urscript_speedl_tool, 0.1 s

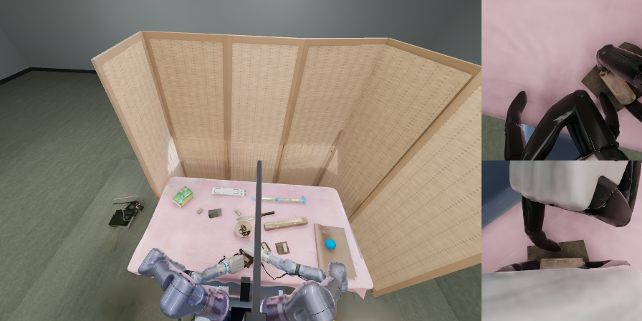R 57 1216 361, -37 85 -38, -72 0 69, 48, tips -11 90 121, -24 131 139, -28 80 91, -40 81 72, -56 80 65. L -11 1218 333, -9 100 -1, 99 9 14, 97, tips 38 69 132, 49 153 131, 42 81 77, 52 80 59, 66 80 48. Camera 1233, 1 72 70, 100 -2 0

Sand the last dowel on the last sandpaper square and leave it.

speedl(in_tool([-0.047, 0.009, -0.028, 0.00, 0.00, 0.00]), a=5) # right
rq_move(183) # right
set_thumb([0.000, 0.000, 0.000]) # right
set_index([0.000, 0.000, 0.000]) # right
set_middle([0.000, 0.000, 0.000]) # right
set_ring([0.000, 0.000, 0.000]) # right
set_little([0.000, 0.000, 0.000]) # right
speedl(in_tool([0.000, 0.000, 0.000, 0.00, 0.00, 0.00]), a=5) # left
rq_move(0) # left
set_thumb([0.000, 0.000, 0.000]) # left
set_index([0.000, 0.000, 0.000]) # left
set_middle([0.000, 0.000, 0.000]) # left
set_ring([0.000, 0.000, 0.000]) # left
set_little([0.000, 0.000, 0.000]) # left
